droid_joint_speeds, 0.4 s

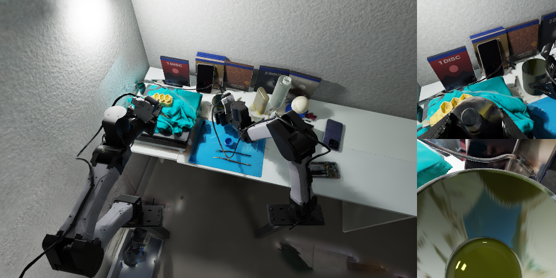R joints 31 122 59 37 2 0, 473 -36 57, 80 42 -42, 48 -88 3, 79. L joints -10 50 44 -11 16 18, 311 204 290, 85 -44 -28, -51 -84 -22, 31. Camera -160 31 946, 47 -1 -88, -1 -100 0

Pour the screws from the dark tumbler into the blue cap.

[0.00, 0.06, 0.00, 0.06, 0.00, 0.00, 0.23, 0.00, 0.00, 0.00, 0.00, 0.00, 0.00, 0.70]
